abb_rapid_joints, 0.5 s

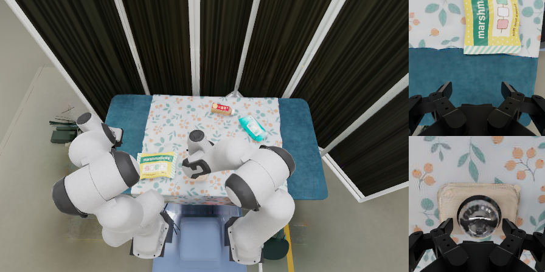R joints 37 7 2 -148 -1 156 82, 346 29 70, 0 0 -100, -100 -5 -1, 85. L joints 45 -6 -12 -148 -12 138 83, 362 461 143, 1 -13 -99, -100 -5 0, 85. Camera -104 -12 1237, 47 1 -88, 5 -100 2
T_ROB_R: MoveAbsJ [37.0,7.1,1.9,-148.4,-0.8,155.7,81.5], vmax, fine, tool0;
T_ROB_R: g_MoveTo 84.6;
T_ROB_L: MoveAbsJ [44.9,-6.1,-12.4,-148.5,-11.8,138.3,83.5], vmax, fine, tool0;
T_ROB_L: g_MoveTo 84.9;

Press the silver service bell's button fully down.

T_ROB_R: MoveAbsJ [36.9,-2.7,1.9,-148.5,0.0,145.7,80.8], vmax, fine, tool0;
T_ROB_R: g_MoveTo 85.0;
T_ROB_L: g_MoveTo 85.0;
